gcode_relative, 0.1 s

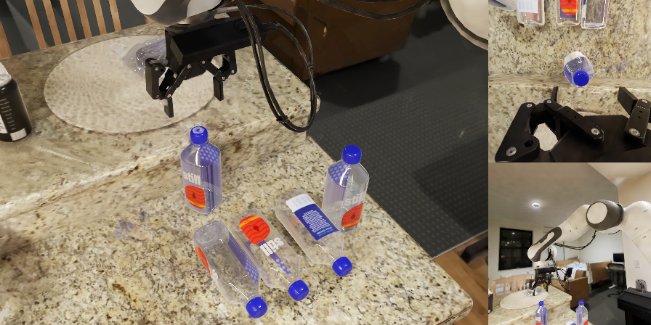R 666 132 232, 0 0 -100, -1 100 0, 87. Camera 23 421 741, 64 -38 -67, -51 -86 0

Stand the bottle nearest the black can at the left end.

G91 G1 X0.2 Y-0.5 Z-2.9 A0.0 B0.0 C0.0 S87.0
